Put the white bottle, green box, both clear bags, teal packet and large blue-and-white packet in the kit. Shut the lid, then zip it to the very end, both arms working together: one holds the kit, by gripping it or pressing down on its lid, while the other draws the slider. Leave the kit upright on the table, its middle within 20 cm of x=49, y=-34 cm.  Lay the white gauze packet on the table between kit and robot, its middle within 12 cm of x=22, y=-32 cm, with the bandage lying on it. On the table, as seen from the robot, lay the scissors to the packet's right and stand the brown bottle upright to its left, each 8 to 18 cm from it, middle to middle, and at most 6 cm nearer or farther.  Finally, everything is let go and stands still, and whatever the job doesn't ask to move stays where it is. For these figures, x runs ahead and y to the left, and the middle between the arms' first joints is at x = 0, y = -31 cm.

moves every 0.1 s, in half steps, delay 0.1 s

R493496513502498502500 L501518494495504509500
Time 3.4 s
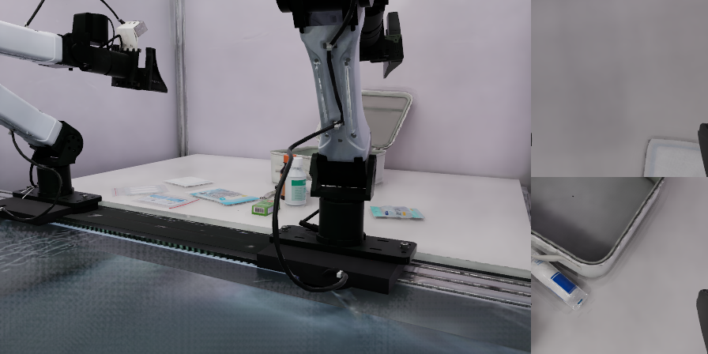C511 R552489480516533593599491486087 L430490536560509580579512440087

R488492523504496504500 L503536488491508515500
R474488547505490508500 L505574471481520530500
R464480568507486509500 L506604457472530543500
R459470576511484509500 L506642435461542554500
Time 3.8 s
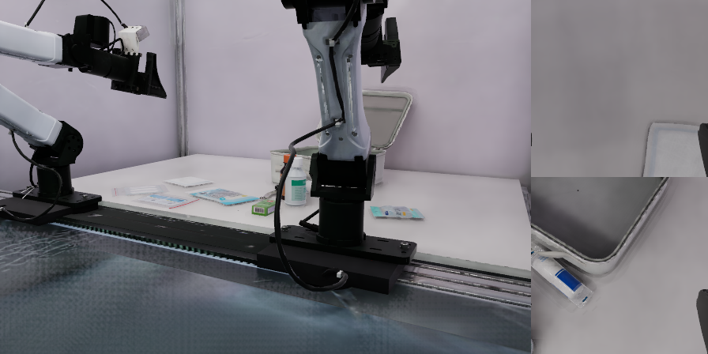C511 R550492482514537592599493488087 L430495535561517577576515437087

R463450576517486508500 L504666419452550561500
R470440563523490506500 L499672408445554559500
R473438557523492506500 L495666400443556554500
R476442546520492504500 L491636404450552541500
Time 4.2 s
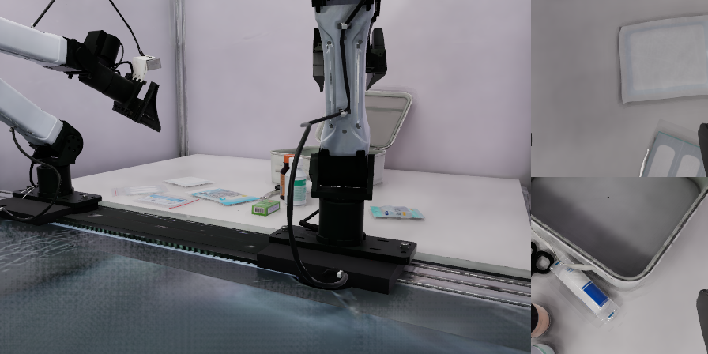C511 R545494491506539592600497494087 L431516526565550558558517420087

R480446542518494504500 L489612411455548532500
R487448531516496502500 L493584422464540522500
R490450523516496500500 L492566436469532515500
R494450519516496500500 L495552452477524508500
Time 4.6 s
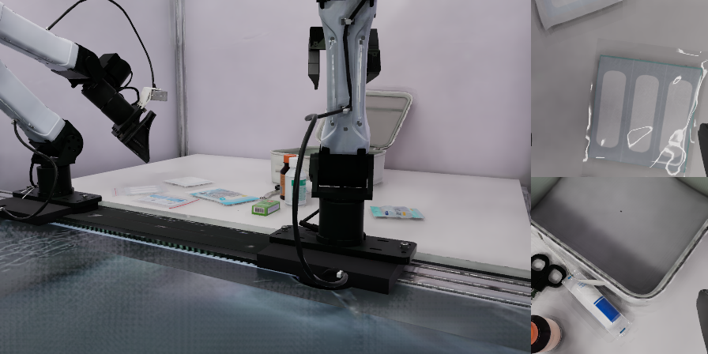C511 R543493495504538593600499496087 L430533515563571532538507408087

R494452517516496500500 L499542464484518504500
R494452517516498500500 L502534474488512501500
R496452516516498500500 L502530480492508499500
R495458515514498499500 L505516487494506497500
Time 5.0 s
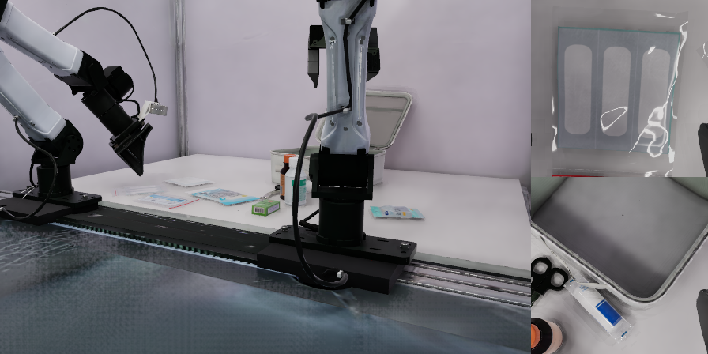C511 R543492495503536593600499497087 L428540511560577522532501405087

R497472510510498499500 L509506493497506494500
R496488504 L510498497499506494500
L510498497499506494500
R498504500 L510498497499506494500
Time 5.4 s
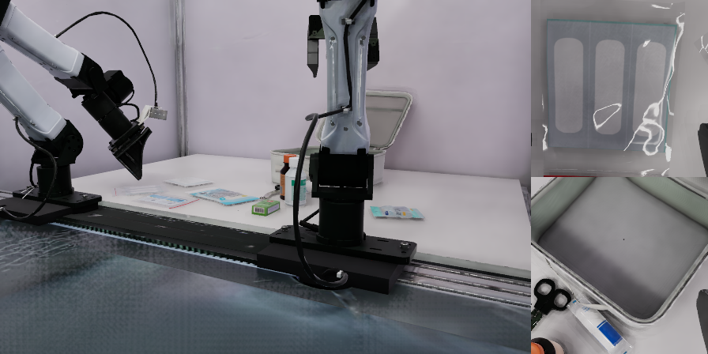C511 R543487497503530595600499497087 L428542510560577521532500405087

R500504500 L510498497497506494500
R500504500 L508498497497504494500
R502504500 L506500497
R502504498 L504498500
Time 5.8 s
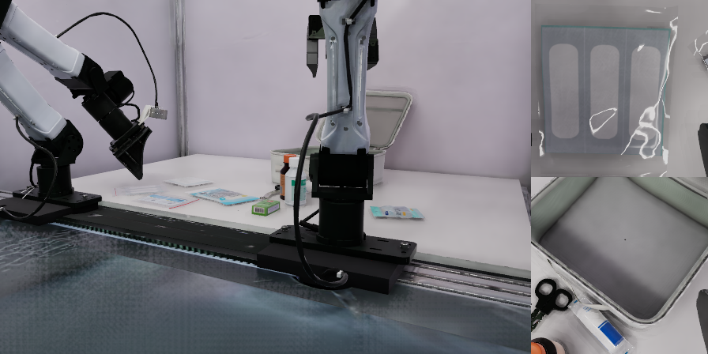C511 R542487497502530595600499498087 L429542510562576519530499405087

hold
hold
hold
hold
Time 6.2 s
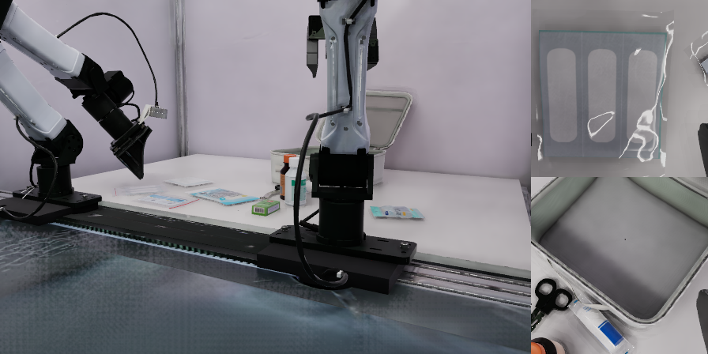C511 R542487497502530595600499498087 L429542510563576518530498404087

R501518490492504501500 L498506504502502500500
R500532480486506503500 L497512508504504500500
R494566454474510504500 L493522509504504500500
R487598431464512505500 L489528509
R484618415458514504500 L491528507
R483628407454514502500 L493524507502504500500
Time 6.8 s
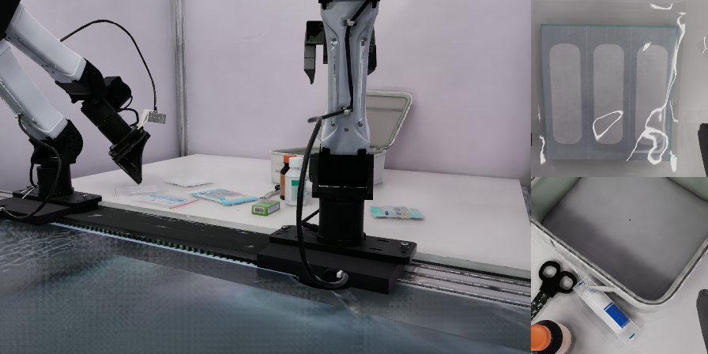C511 R540493493503537593600501497087 L427545510563576518529499404087

R490614419458514500500 L499520506
R493602426462512500500 L501518506
R498586436468512497500 L502518504
R501574444474510496500 L502516504
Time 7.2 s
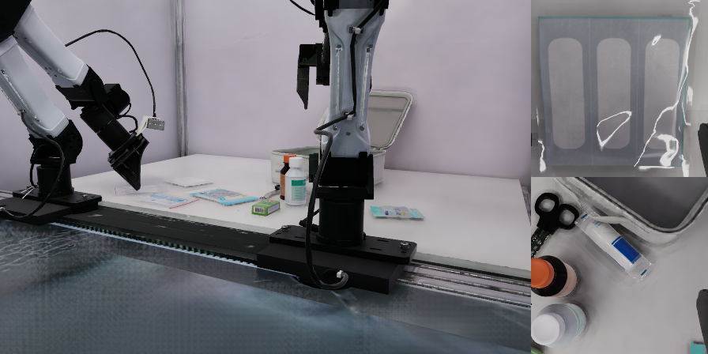C511 R537505484505552586600501494087 L427549511562576517528499404087

R501560452478508496500 L502516502
R504552459482508498500 L500516500500500500500
R505542467486506497500 L500510498
R503536472488506499500 L500504500
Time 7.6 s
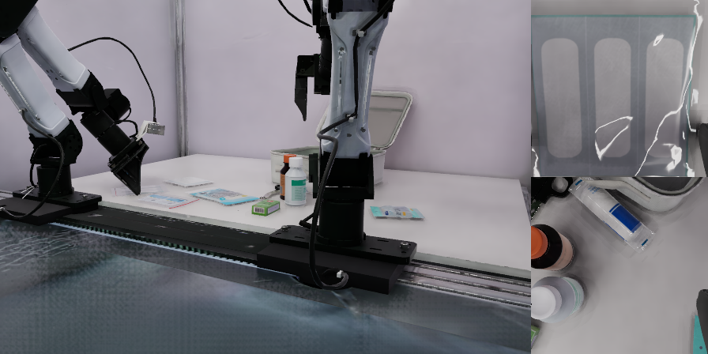C511 R536510479507557582600500492087 L427551511563576517528499404087

R504532476490506499500 L498504498
R504528478490504499500 L498504496
R506528477490504497500 L498504496
R506528477490504497500 L498504496
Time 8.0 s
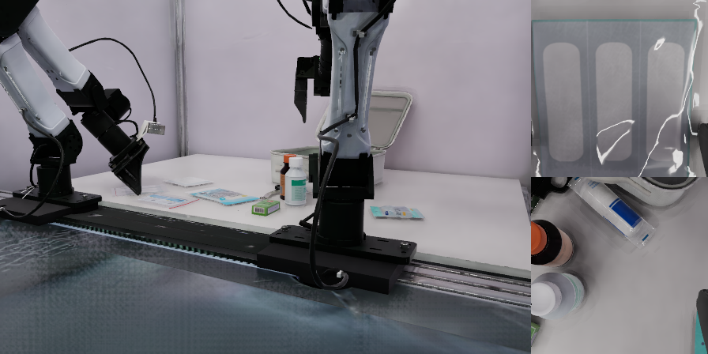C511 R536511479507558581600500491087 L427551511563576517527499404087

R504526480490504497500 L498506496
R503516486494502499500 L498504496
R501508494 L498504496
L496506496
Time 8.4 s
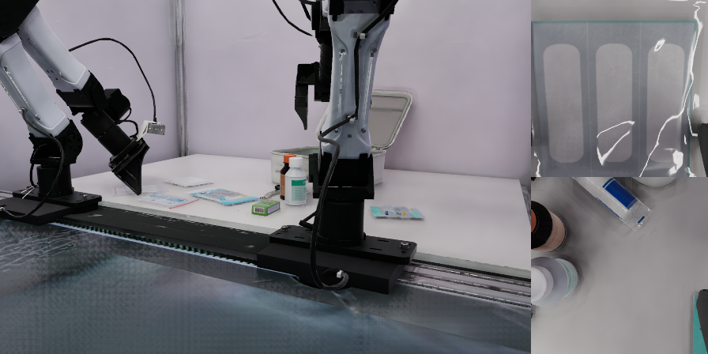C511 R537514476509561579599499490087 L427551511563575517527499404087

L496506496
L496504496
L496504496
L494504497
L494504499
L494504497
L496502496498498502460
L496500496498498502460
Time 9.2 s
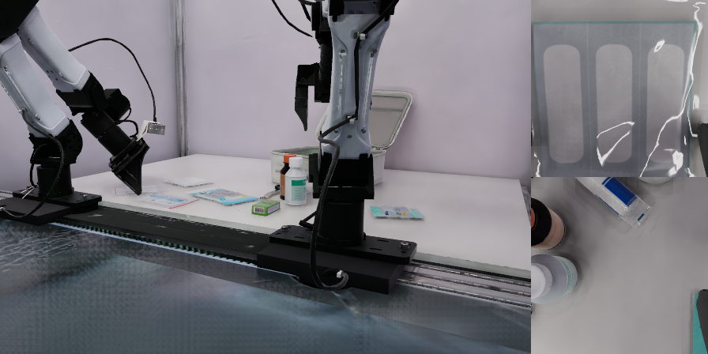C511 R537514476509561579599499490087 L427551511564575517527499404081

L496500498500500502460
L496500498498500502460
L496494498498500502460
L498488498498500502460
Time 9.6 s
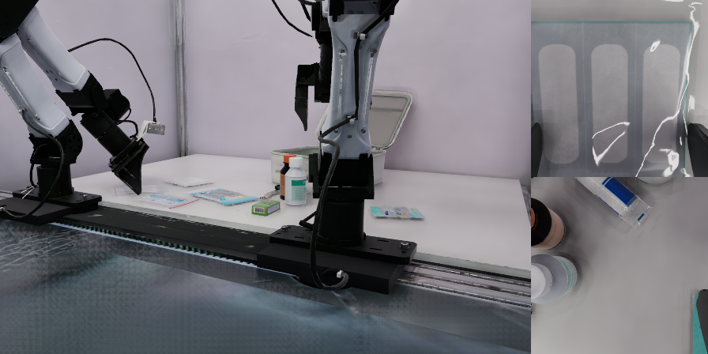C511 R537514476509561579599499490087 L427551511564575517528498404074

L498478498
L498470498
L498466500
L503460506
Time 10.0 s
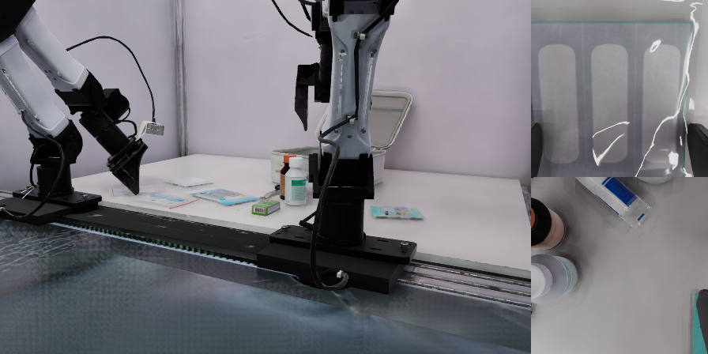C511 R537514476509561579599499490087 L426551509562577516529497404074

L507462513
L512464519508502495490
L514466521509502493490
L516466525509504493490
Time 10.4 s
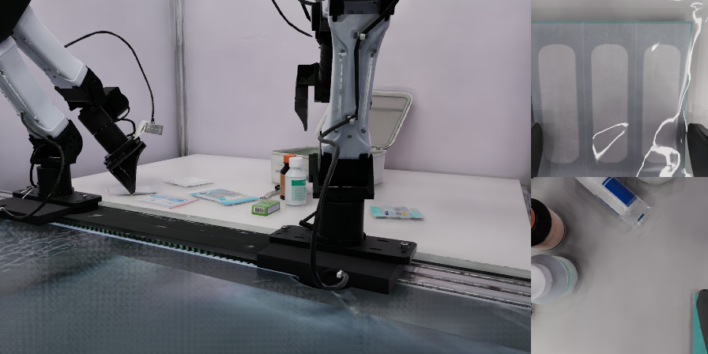C511 R537514476509561579599499490087 L425550508560579514529495405074

L516466525509502493490
L517468527509502491490
L516470525511502491490
L511482515505502493490
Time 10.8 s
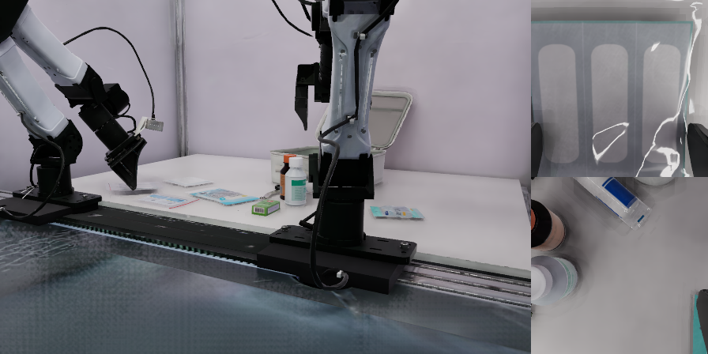C511 R537514476509561579599499490087 L425548509560578516529497404074

L511490505504504496490
L510492503504504496490
L508494501
L506498501
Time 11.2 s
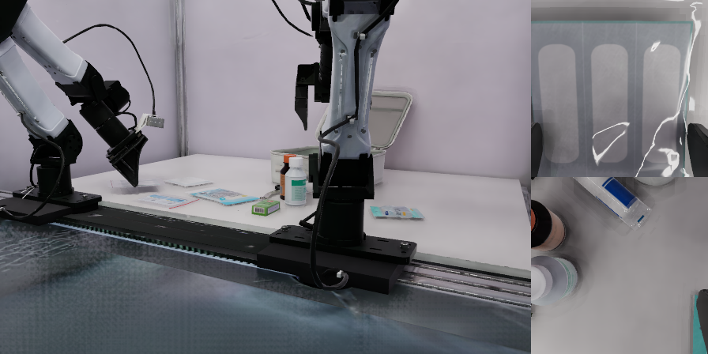C511 R537514476509561579599499490087 L426547510561578517529498404074

L504498502
hold
hold
hold
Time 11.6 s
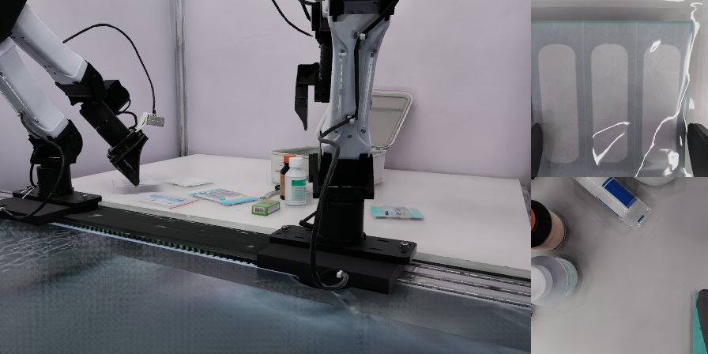C511 R537514476509561579599499490087 L426546511562577517528498404074

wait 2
L502492502498498500490
L507482507496496502490
L529460527
L550440543498496504490
L580432559497494506490
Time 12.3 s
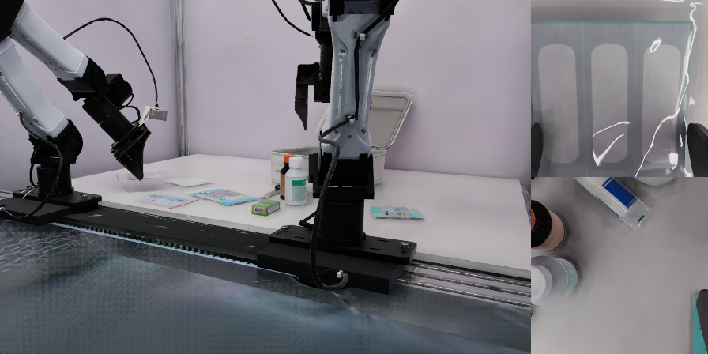C511 R537514476509561579599499490087 L430541514564575518526501403074

L599432567497490508490
L619438571499486508490
L632442576501482508490
L640448573504476504490
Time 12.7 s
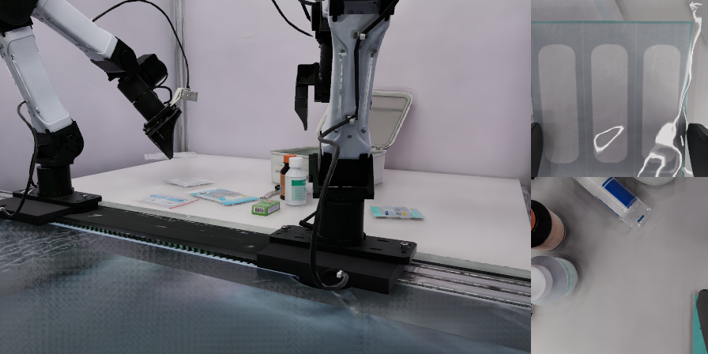C511 R537514476509561579599499490087 L448531522563576513520499402074

L646450573508472501490
L649458566510468497490
L653460564511466493490
L655460564513464489490
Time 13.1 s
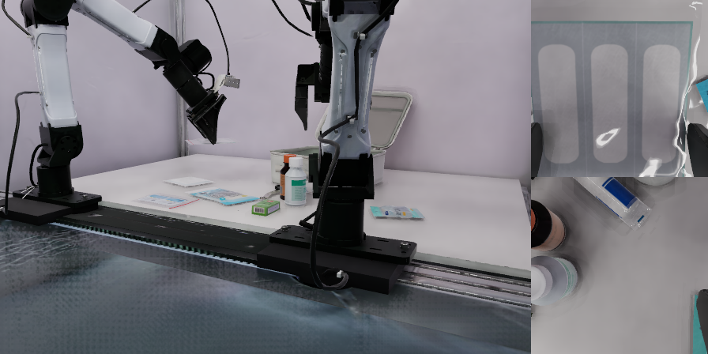C511 R537514476509561579599499490087 L474523531563576517523502403074

L657458563513462485490
L658456559514458481490
L662454555514456477490
L663460545513454473490
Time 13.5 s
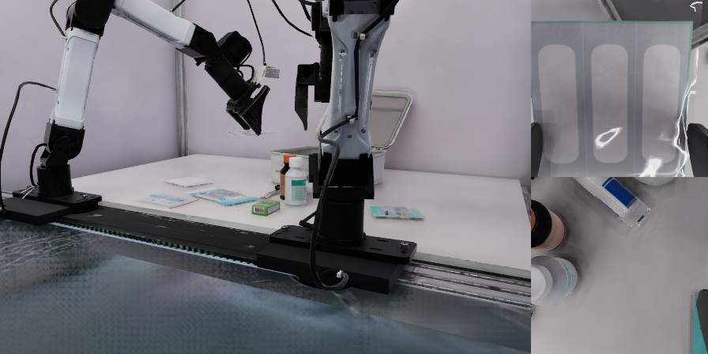C511 R537514476509561579599499490087 L501518537567570526532504405074

L663466541511452471490
L659492527509450471490
L658514517505448471490
L635552499504452480490
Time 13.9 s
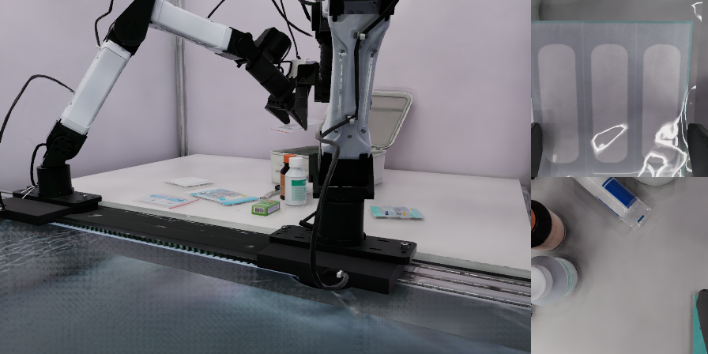C511 R537514476509561579599499490087 L528514539571560538545503411074

L611580487501458488490
L569590487501464494490
L544582494502468498490
L517564506504472498490
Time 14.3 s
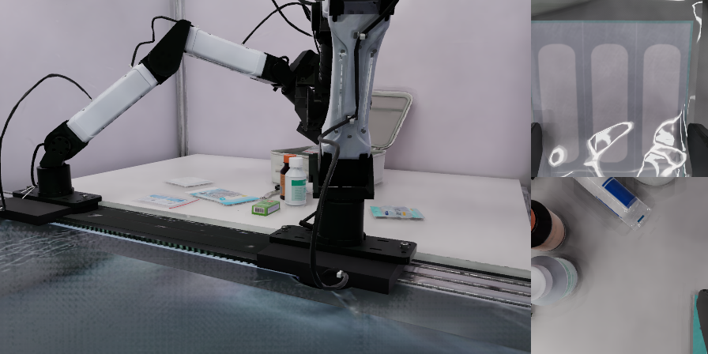C511 R537514476509561579599499490087 L547529533568558544554501416074

L513542515506476495490
L504528522505480493490
L502524522505482493490
L500522520505484493490
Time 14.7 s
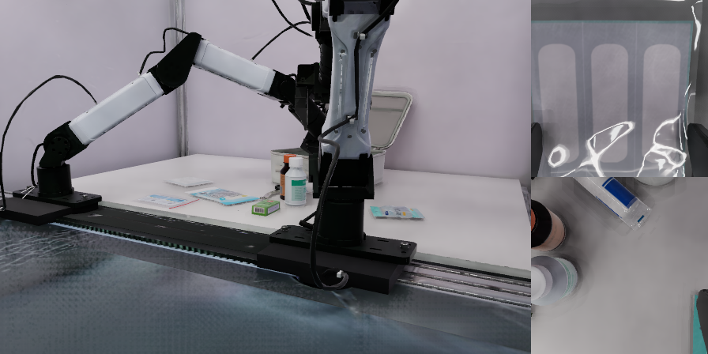C511 R537514476509561579599499490087 L549538532566559547557501418074

L496526518506484495490
L490528517506484499490
L487528515504484502490
L487524515504486502490
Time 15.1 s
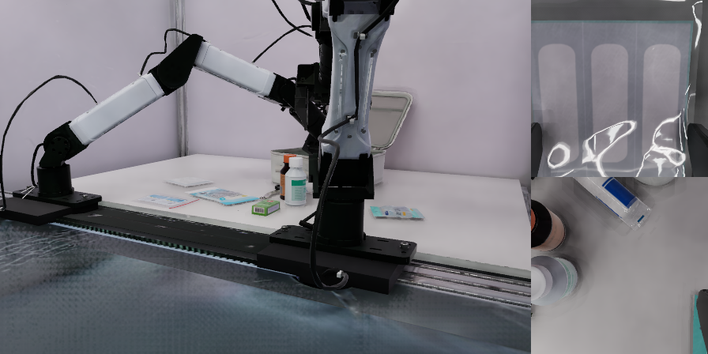C511 R537514476509561579599499490087 L550539533567557548558500419074

L487520515504486502490
L487520515504486502490
L487520513504486502490
L487518513502488502490
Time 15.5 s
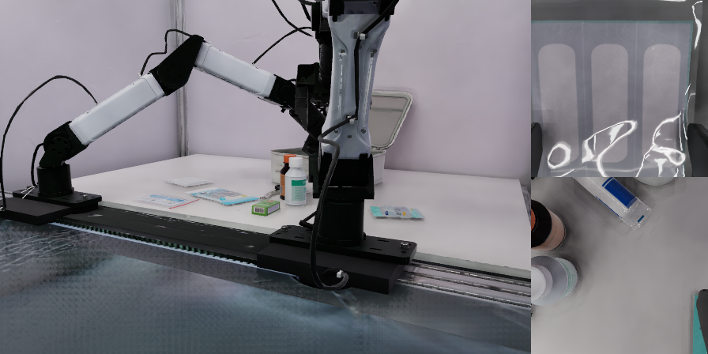C511 R537514476509561579599499490087 L550539533566557549559500419074

L491514509502490502490
L497506506502494500490
hold
L500496500
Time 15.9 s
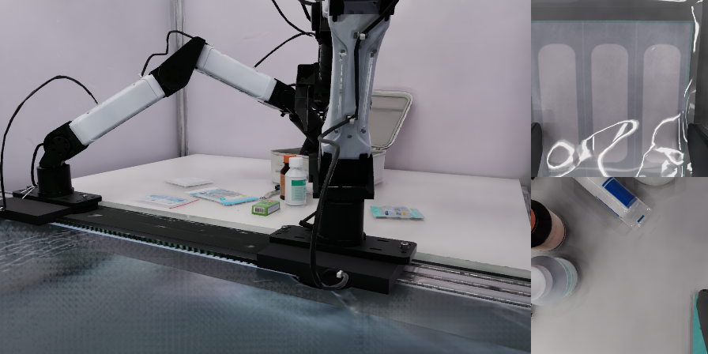C511 R537514476509561579599499490087 L549542535563557553563502422074

hold
hold
L502494498
L504492498
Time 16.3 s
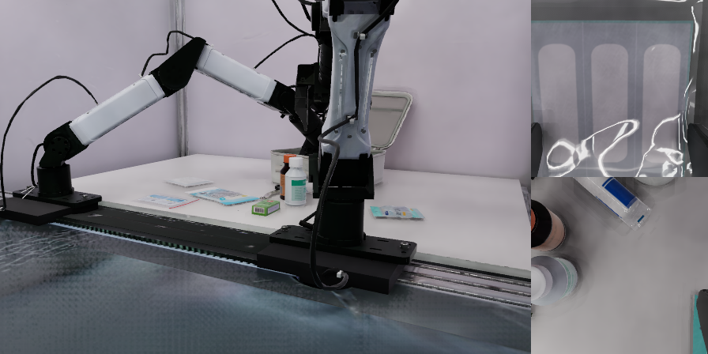C511 R537514476509561579599499490087 L548543535563557553563502423074

L504492498
L502492498
L502492498
L502492498500502500514
L502492500500500500513
L502492500500500500512
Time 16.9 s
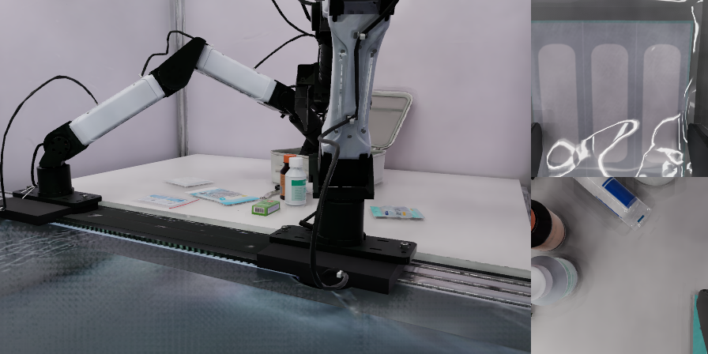C511 R537514476509561579599499490087 L548543535563557553563502423079

L502492500
L502492500
L502492500
L502494500
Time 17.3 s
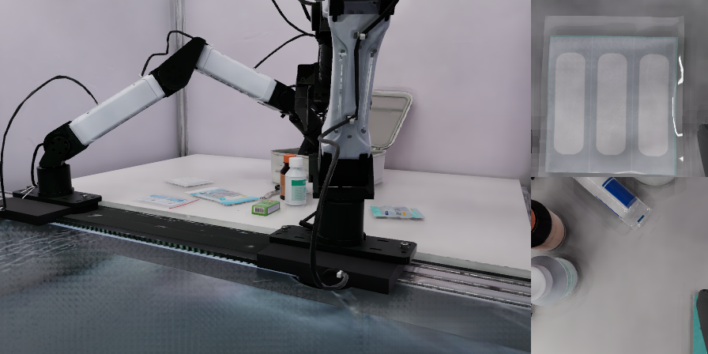C511 R537514476509561579599499490087 L548542535563557553563502423086

hold
hold
L496494498
L494486499498500504500
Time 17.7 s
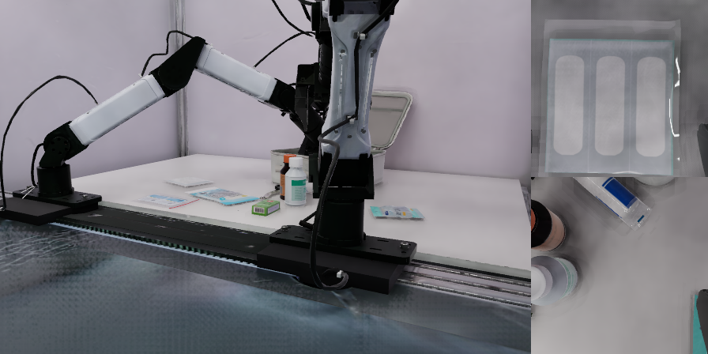C511 R537514476509561579599499490087 L549541535563557553563502423086

L494464499
L496442500
L479430494496504502500
L456424486495508507500
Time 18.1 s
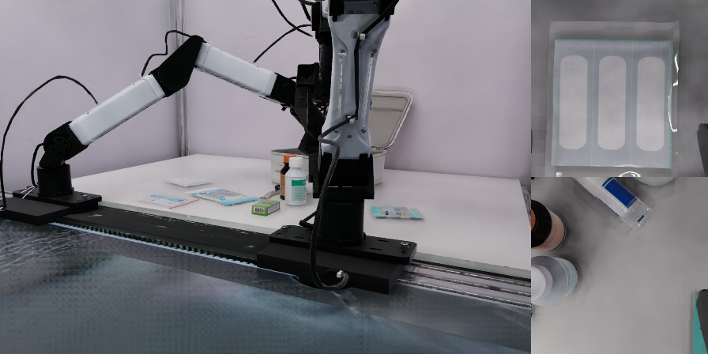C511 R537514476509561579599499490087 L549538535562558553563503423086

L413416474489512513500
L380402467487514515500
L354402460487516515500
L343410459487518515500
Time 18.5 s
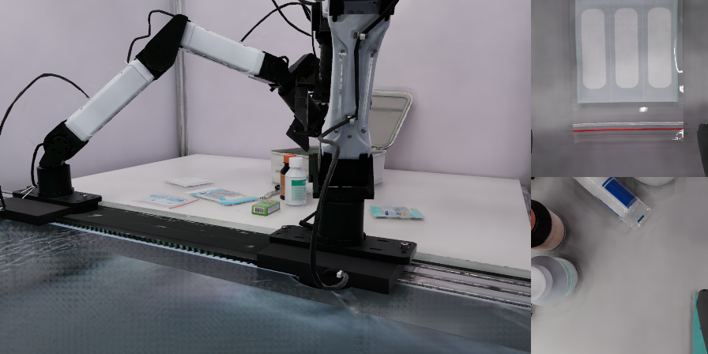C511 R537514476509561579599499490087 L538528529560565547560503420086

L331436460487518515500
L327460460488518517500
R489498511500494500500 L325480454488518517500
R478496520502488500500 L327486450489518515500
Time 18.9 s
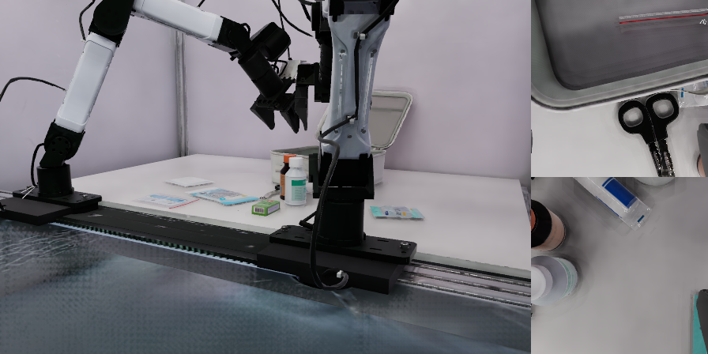C511 R537514476509561579599499490087 L513515523559570540554502416086

R444490544506472497500 L328488448491518511500
R412476565512456497500 L326490448493518507500
R371474583514440497500 L328494448494516503500
R348470595518432498500 L330500448496514500500
